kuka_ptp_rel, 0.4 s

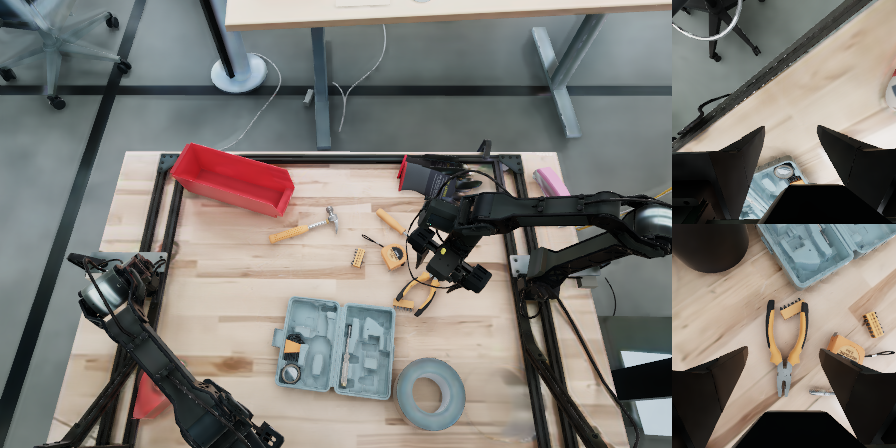R joints -17 75 40 -44 -22 -66, 11 -225 73, -30 28 -91, 64 77 3, 80. L joints -46 122 99 -67 0 77, -296 179 77, 0 0 -100, 55 83 0, 65. Camera -309 -19 1014, 43 2 -90, 1 -100 -2

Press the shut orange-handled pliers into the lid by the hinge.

R: PTP_REL {A1 -2.39, A2 2.35, A3 -2.41, A4 4.56, A5 -0.75, A6 -0.86}
R: GRIP(63.6)
L: GRIP(64.6)
